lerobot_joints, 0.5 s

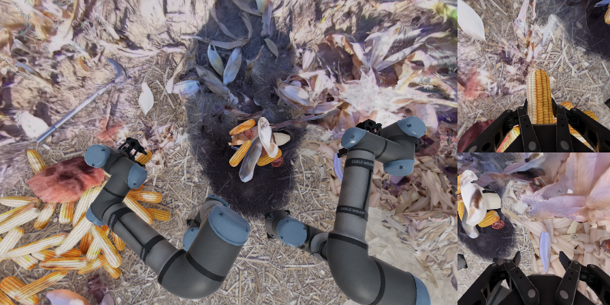R joints -117 -88 -104 -89 93 -28, 317 -504 224, -14 13 -98, 0 -99 -14, 87. L joints -36 -85 -118 -69 87 97, 364 463 158, 4 -5 -100, -68 -73 1, 52. Camera 214 93 1144, 17 -6 -98, -8 -100 4
{"right_j1.pos": -117.5, "right_j2.pos": -87.8, "right_j3.pos": -103.6, "right_j4.pos": -89.3, "right_j5.pos": 93.5, "right_j6.pos": -28.2, "right_grip.pos": 99, "left_j1.pos": -35.7, "left_j2.pos": -84.6, "left_j3.pos": -117.9, "left_j4.pos": -68.7, "left_j5.pos": 86.7, "left_j6.pos": 97.0, "left_grip.pos": 59}

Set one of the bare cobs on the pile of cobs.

{"right_j1.pos": -117.5, "right_j2.pos": -87.8, "right_j3.pos": -103.6, "right_j4.pos": -89.3, "right_j5.pos": 93.5, "right_j6.pos": -28.2, "right_grip.pos": 100, "left_j1.pos": -1.1, "left_j2.pos": -82.0, "left_j3.pos": -121.4, "left_j4.pos": -69.2, "left_j5.pos": 76.8, "left_j6.pos": 98.1, "left_grip.pos": 14}
